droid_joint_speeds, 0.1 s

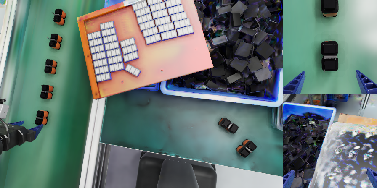R joints -18 -47 -29 -131 -61 90 -81, 442 -321 329, 80 22 -56, 26 -97 -2, 103. L joints 42 58 31 -109 74 60 104, 186 535 66, 34 0 -94, 0 -100 0, 77. Camera 300 38 700, 7 18 -98, 14 -98 -17

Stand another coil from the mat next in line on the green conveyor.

[0.00, 0.00, 0.00, 0.00, 0.00, 0.00, 0.00, 0.00, -0.02, 0.00, -0.02, 0.00, -0.01, -0.01, -0.01, 0.26]
